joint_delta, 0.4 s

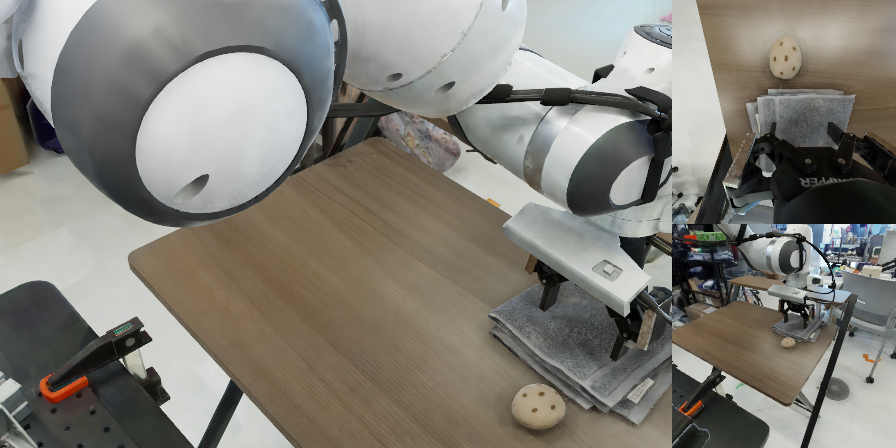R joints -10 71 3 -60 -4 130 -6, 746 -102 32, -2 1 -100, 0 100 1, 88. Camera 189 -354 629, 50 60 -63, 77 -64 0

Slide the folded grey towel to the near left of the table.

R505542498539498517504501
